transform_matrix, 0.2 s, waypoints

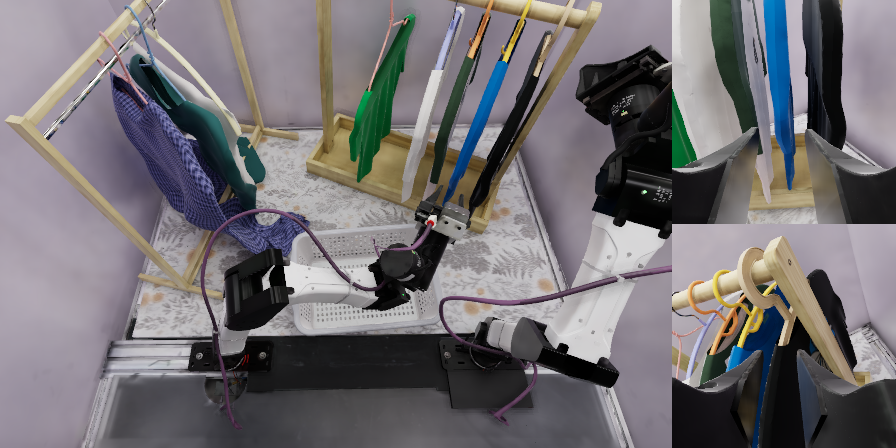R 310 -374 559, 98 -19 6, -14 -87 -47, 29. L 233 -182 348, 83 -43 36, -44 -90 -6, 40. Camera -191 30 943, 52 2 -86, 0 -100 -2
right matrix: -0.142 -0.143 0.979 0.310 -0.455 -0.870 -0.193 -0.374 0.879 -0.473 0.059 0.559; gripper: 0.029
left matrix: -0.350 -0.440 0.827 0.233 0.109 -0.896 -0.431 -0.182 0.930 -0.061 0.361 0.348; gripper: 0.040

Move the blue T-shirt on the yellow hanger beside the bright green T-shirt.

right matrix: -0.084 -0.031 0.996 0.297 -0.553 -0.830 -0.072 -0.368 0.829 -0.557 0.053 0.559; gripper: 0.030
left matrix: -0.343 -0.448 0.826 0.241 0.153 -0.894 -0.422 -0.186 0.927 -0.018 0.375 0.356; gripper: 0.041
